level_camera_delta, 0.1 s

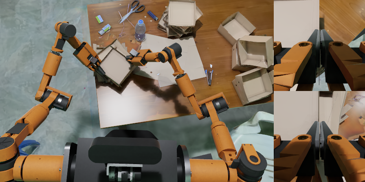R -29 1204 560, -48 80 36, 58 -2 82, 1. L -166 1193 472, 46 83 -31, -58 2 -82, 1. Camera 1337, 1 96 29, 100 -1 0

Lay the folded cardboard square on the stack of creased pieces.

R501499509501500500499 L502499509501499501499
